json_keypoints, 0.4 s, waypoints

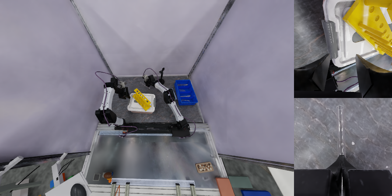R 559 70 38, 50 61 -62, 78 -63 1, 0. L 254 249 220, 23 -45 -86, -12 -90 43, 51. Camera -164 12 955, 49 4 -87, 1 -100 -4
{"right": {"points": [499.3, -3.1, 112.0, 551.3, 76.3, 37.9, 566.8, 63.7, 38.1]}, "left": {"points": [226.4, 302.5, 323.8, 250.1, 217.0, 235.4, 258.4, 281.0, 204.7]}}

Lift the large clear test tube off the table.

{"right": {"points": [498.5, -4.0, 97.3, 547.1, 75.1, 20.6, 562.9, 62.8, 20.6]}, "left": {"points": [226.2, 302.5, 323.8, 250.0, 217.9, 235.0, 258.1, 280.3, 205.0]}}
